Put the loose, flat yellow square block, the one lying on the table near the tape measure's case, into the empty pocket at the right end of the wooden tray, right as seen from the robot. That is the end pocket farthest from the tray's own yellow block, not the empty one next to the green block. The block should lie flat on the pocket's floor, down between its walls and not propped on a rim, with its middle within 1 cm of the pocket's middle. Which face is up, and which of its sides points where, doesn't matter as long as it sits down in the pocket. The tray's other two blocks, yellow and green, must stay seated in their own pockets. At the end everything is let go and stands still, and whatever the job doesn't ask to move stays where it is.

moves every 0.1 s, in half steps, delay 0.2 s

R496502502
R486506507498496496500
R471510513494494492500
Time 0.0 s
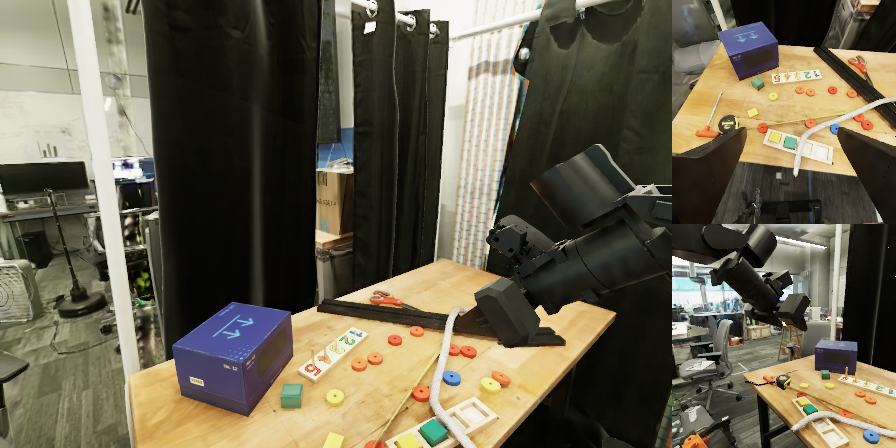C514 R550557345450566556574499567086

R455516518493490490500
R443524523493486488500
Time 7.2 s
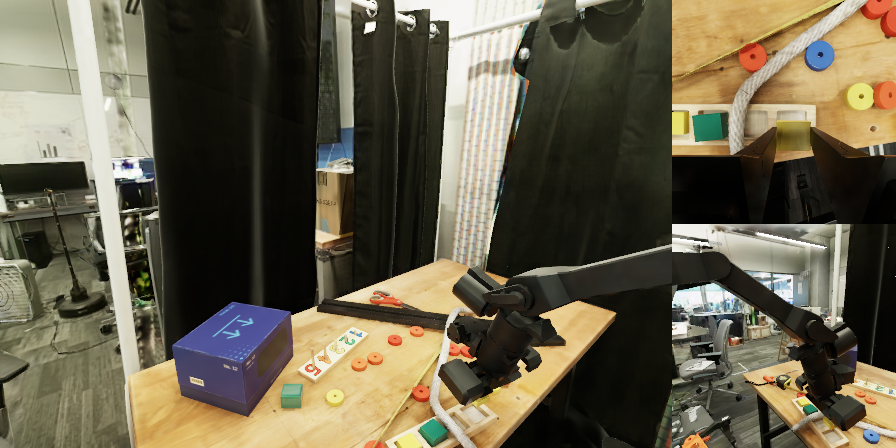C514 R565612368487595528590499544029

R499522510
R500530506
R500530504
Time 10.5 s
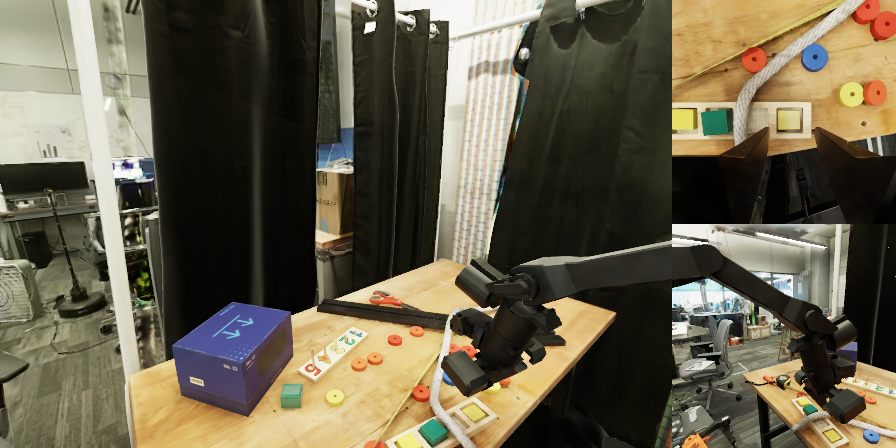C514 R566608367487595528590499544043

hold
hold
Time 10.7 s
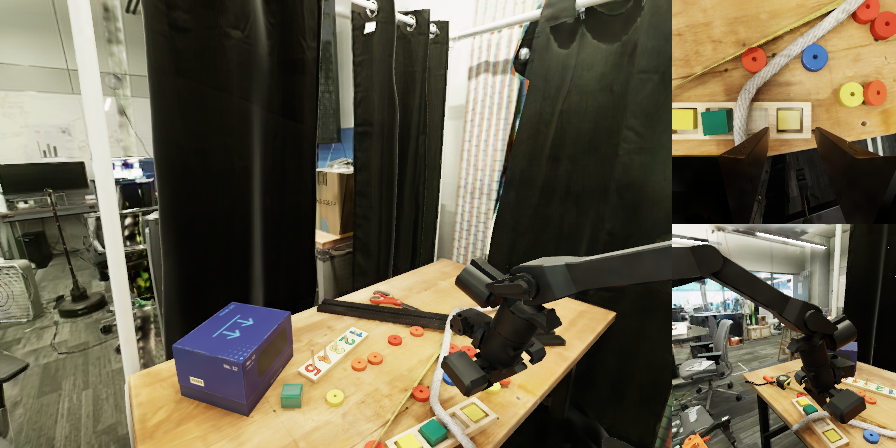C514 R566608367487595528590499544043

hold
hold
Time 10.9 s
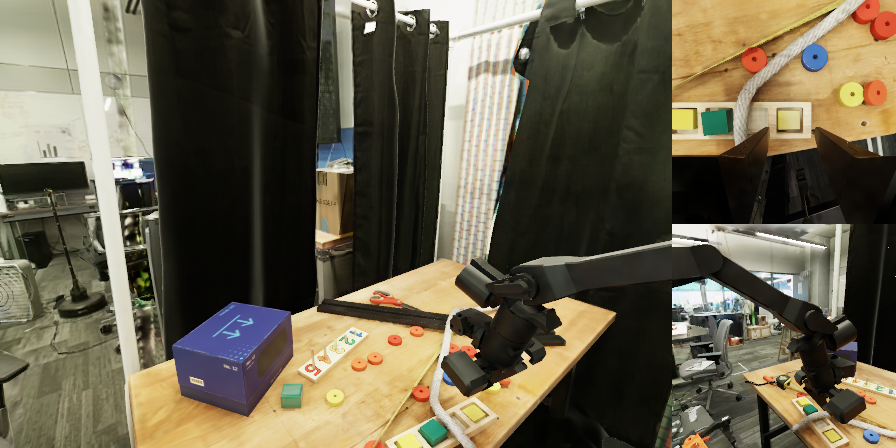C514 R566608367487595528590499544043

done
